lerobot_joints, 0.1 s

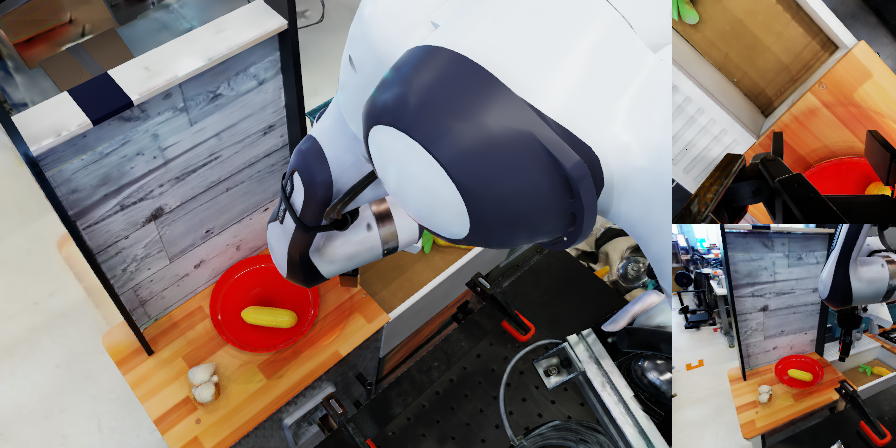R joints 12 45 -12 -122 19 168 -62, 537 -40 205, 3 -6 -100, -73 68 -6, 63. Camera 154 282 1038, 45 -34 -83, -61 -80 0
{"j1.pos": 12.1, "j2.pos": 45.3, "j3.pos": -12.0, "j4.pos": -122.5, "j5.pos": 19.4, "j6.pos": 167.9, "j7.pos": -62.4, "grip.pos": 71}

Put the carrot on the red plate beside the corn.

{"j1.pos": 6.0, "j2.pos": 41.8, "j3.pos": -10.1, "j4.pos": -126.6, "j5.pos": 19.0, "j6.pos": 169.2, "j7.pos": -68.2, "grip.pos": 70}
